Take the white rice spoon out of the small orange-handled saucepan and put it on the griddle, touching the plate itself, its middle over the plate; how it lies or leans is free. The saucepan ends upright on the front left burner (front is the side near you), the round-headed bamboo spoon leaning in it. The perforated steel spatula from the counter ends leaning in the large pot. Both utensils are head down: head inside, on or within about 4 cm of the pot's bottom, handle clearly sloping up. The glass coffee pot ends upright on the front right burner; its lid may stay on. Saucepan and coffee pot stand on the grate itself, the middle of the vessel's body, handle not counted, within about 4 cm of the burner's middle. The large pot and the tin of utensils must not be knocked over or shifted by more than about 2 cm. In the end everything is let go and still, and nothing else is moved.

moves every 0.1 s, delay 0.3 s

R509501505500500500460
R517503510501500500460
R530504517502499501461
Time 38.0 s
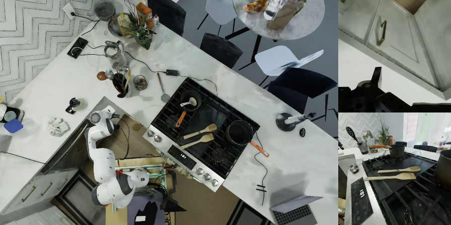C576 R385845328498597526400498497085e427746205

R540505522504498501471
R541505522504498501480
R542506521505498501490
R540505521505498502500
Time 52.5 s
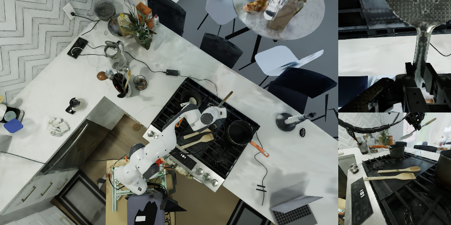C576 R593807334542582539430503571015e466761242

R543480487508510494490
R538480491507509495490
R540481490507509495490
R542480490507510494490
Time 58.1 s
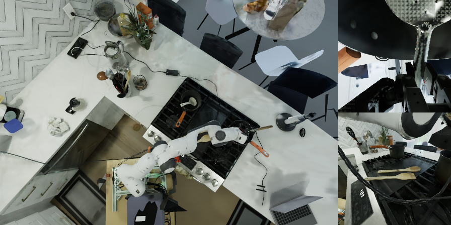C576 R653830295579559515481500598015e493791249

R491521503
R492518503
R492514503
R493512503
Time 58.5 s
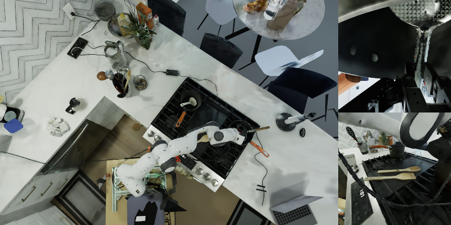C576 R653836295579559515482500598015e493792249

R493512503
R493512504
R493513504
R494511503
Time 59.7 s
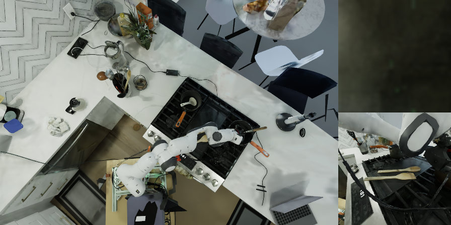C576 R652842296579559516481500598015e494794250

R496500500
R497500499
hold
hold
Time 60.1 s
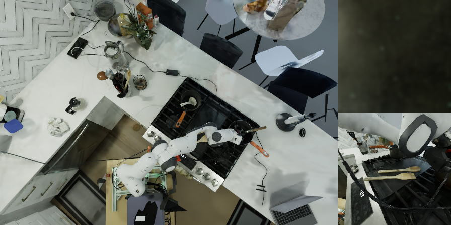C576 R651843296579560516480500598015e493793250

hold
hold
R501499500500501500528
R501499500500501500528
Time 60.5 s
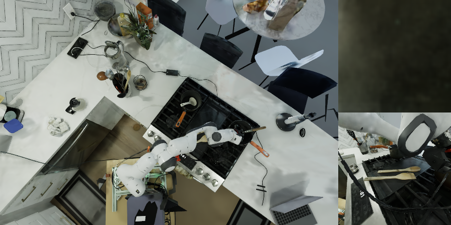C576 R650843296578560516480500598015e493793250

R501499500500501500527
R501500499499501501517
R501501499499501501508
R501502499
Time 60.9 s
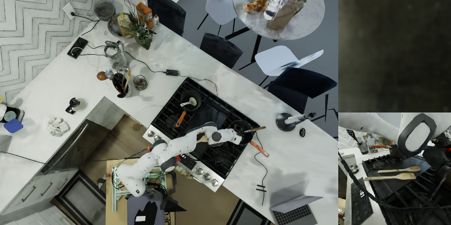C576 R650842296578560516480500598030e493792250

hold
hold
R502500501
R502500501
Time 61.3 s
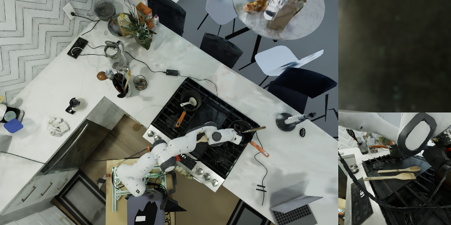C576 R650842296578561516480500598043e492792250

R502500501
R503500501
R503500501
R503500501
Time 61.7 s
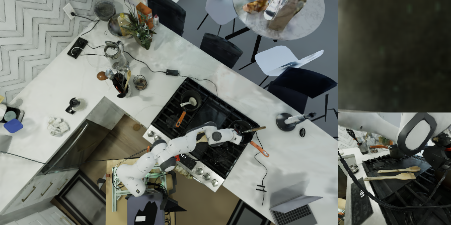C576 R650843296578561515481500598043e492792250

R503501500
R502501500
R502501499
R502501499
hold
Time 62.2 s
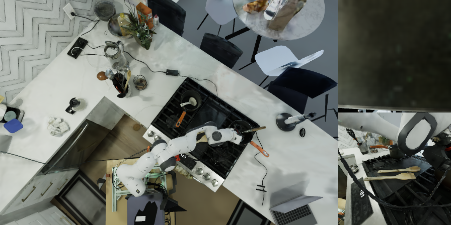C576 R650842296578561515481500598043e492792250

hold
hold
hold
hold
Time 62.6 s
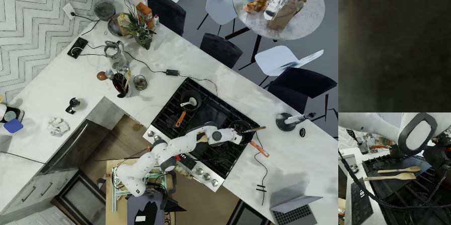C576 R651843296578561515481500598043e493793250

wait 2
R496490500
R492479500
R482463501
R472449501500499502500
R459453505500498506500
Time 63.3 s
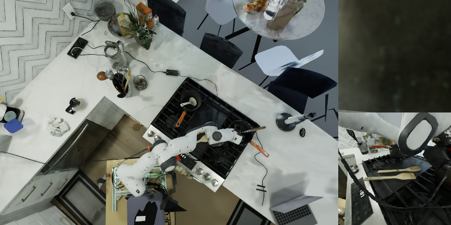C576 R651842296578560515481501598043e492792250

R448464508499498510500
R441476509498498513500
R449488506498498512500
R448496507498498512500
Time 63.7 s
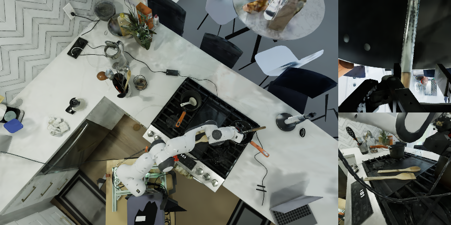C576 R647827299578560516479501598043e488786250

R448500508498498513500
R444502510498497513500
R451501508498498511500
R449501509498497512500
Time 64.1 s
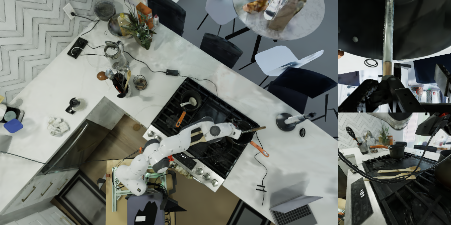C576 R637822303573566517477501597043e481777250

R447502510498497513500
R444503513498497514500
R451502510498497511500
R450502511498497511500
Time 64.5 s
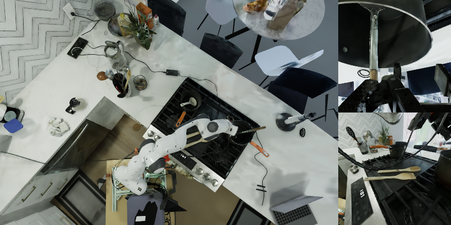C576 R625821309566574517474501596043e475772249

R448504512498497512500
R444505514497497513500
R452504511498497511500
R451503512498497511500
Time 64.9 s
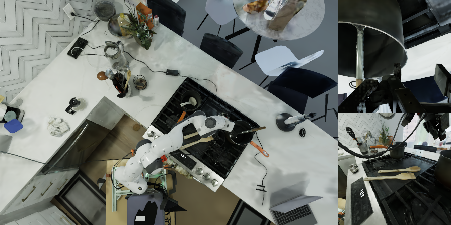C576 R614820314558580517471501596043e470768248

R449504513498496512500
R444505515497496513500
R452504513498496511500
R451503516498496511500
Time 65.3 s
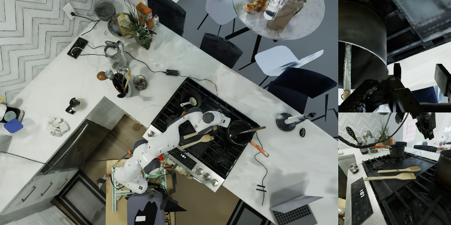C576 R603820320551585515469501595043e467766248

R450503517498496511500
R446502520497496512500
R454501517498496510500
R453500519497496510500
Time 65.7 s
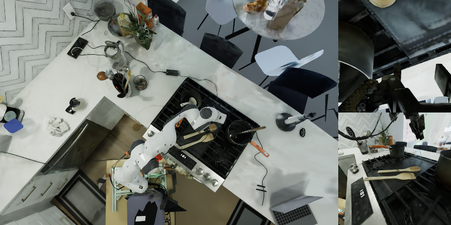C576 R592821324542589514466501594043e464764248

R452501519497496511500
R448502521496496512500
R456501518497497510500
R456501519497496510500
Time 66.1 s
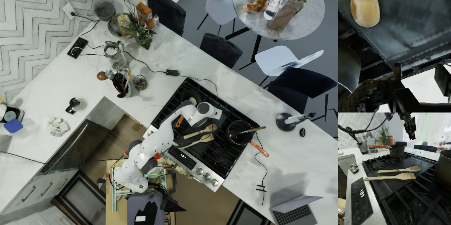C576 R581821330534593512463501593043e462764248

R454503520497496511500
R450504523496496512500
R459504521497496510500
R458506524497496510500
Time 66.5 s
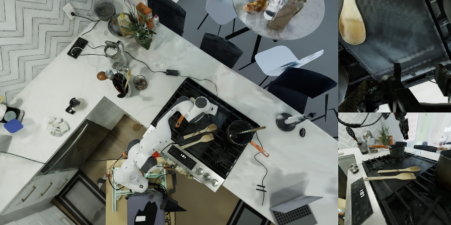C576 R569821335526596509460501592043e461764249

R457509525497496511500
R452511528497496512500
R459509526498496510500
R458510527498496511500
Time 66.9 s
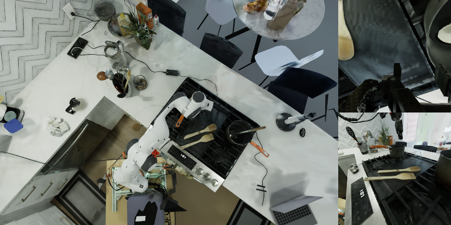C576 R559822339518598505458503591043e460765251

R458511526498496511500
R459512525498496512500
R462511524499496511500
R470509520500497509500
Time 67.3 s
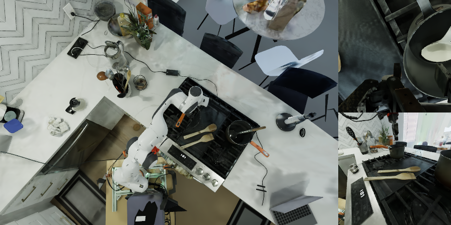C576 R549824345510599501455503589043e461768255

R474509517500497507500
R477509515501498507500
R477510513501498507500
R477509513501498507500
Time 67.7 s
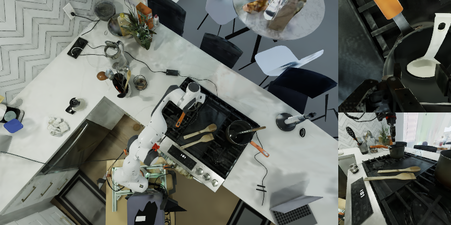C576 R542827349505600498453504588043e461771258

R478509512501498507500
R478508512501498506500
R478508512501498506500
R479507511501498506500
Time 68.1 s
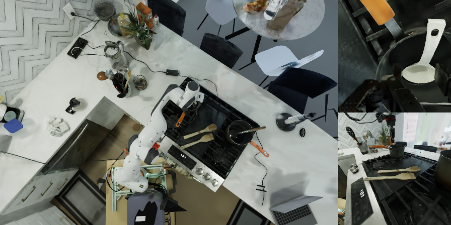C576 R539829350502600497453504588043e461772259

R480505510502498506500
R483503509502498505500
R484502508502498505500
R484501508502498505500
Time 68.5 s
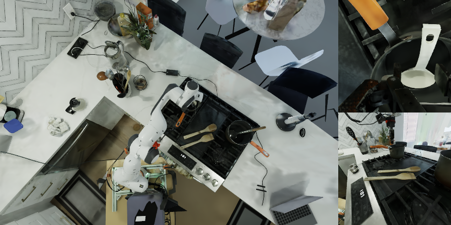C576 R538831351501600496452504588043e462773260

R484501508502498505500
R487501507501498504500
R492501504501499503500
R497501502
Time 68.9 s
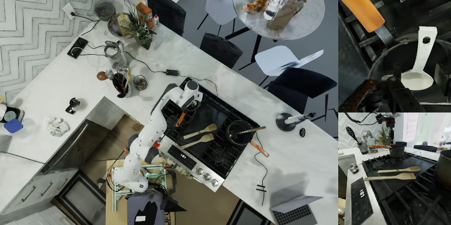C576 R536831352499600497452502588043e461773260

hold
hold
R502500499
R502500499
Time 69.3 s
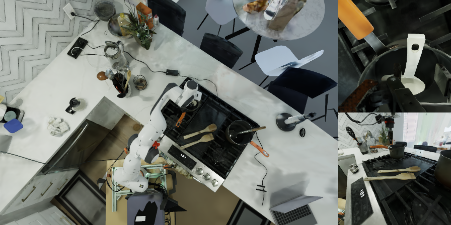C576 R533832354497600498452500587043e461773260

R502500499
hold
hold
hold
hold
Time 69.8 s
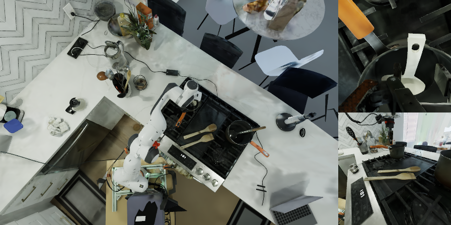C576 R534832353496600498451500587043e461773260

hold
R499503500
R499506500
R499508500
R499510500500499499500
R499511500
R499512500
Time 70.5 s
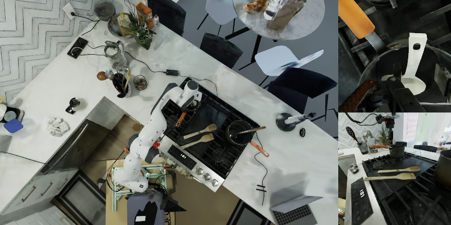C576 R534832353496600498451500587043e462774261

R499513500
R499513501
R499513501
R498513501
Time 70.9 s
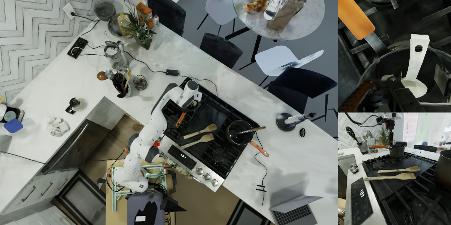C576 R534835353496600497451501587043e462774261

R498514501
R498514501
R498511500
R498510500
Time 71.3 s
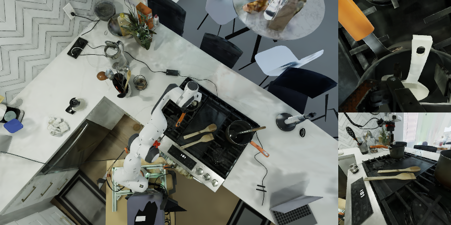C576 R534837353496600497451501587043e462774261

R498510500
R497512500
R497511500
R497508500
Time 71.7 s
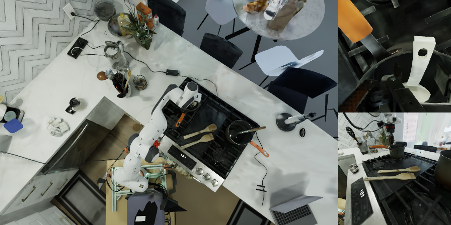C576 R534840353496600497451501587043e461774261

R497505500
R497503500
R497503500
R497503500
